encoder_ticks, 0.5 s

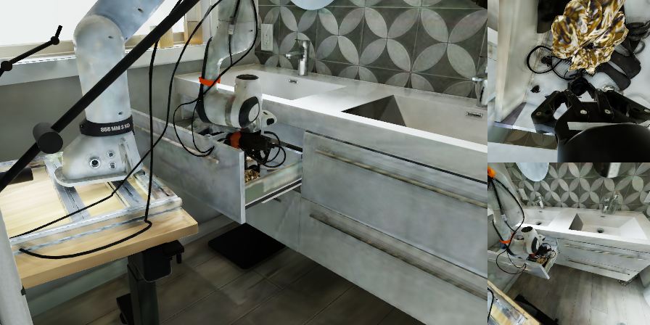R joints -12 45 4 -136 -42 191 -8, 470 43 -231, 16 14 -98, -65 76 0, 45. Camera -222 -1032 330, 48 79 -39, 85 -52 -1
1917,2561,2096,506,1572,4216,1958,45

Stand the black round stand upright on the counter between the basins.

1892,2542,2116,494,1568,4199,1955,6
